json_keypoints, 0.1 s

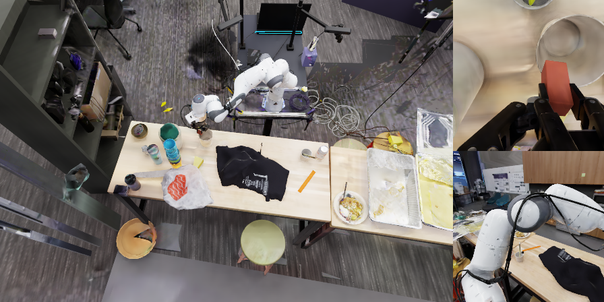R 355 -558 185, 5 -6 -100, 26 96 -4, 28. Camera 1412 -373 1897, -47 0 -88, 0 100 0
{"arm": {"points": [348.7, -551.1, 304.6, 348.3, -581.2, 186.0, 360.9, -534.9, 183.9]}}

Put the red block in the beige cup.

{"arm": {"points": [343.1, -531.9, 304.8, 346.0, -544.7, 185.1, 349.3, -524.6, 184.7]}}
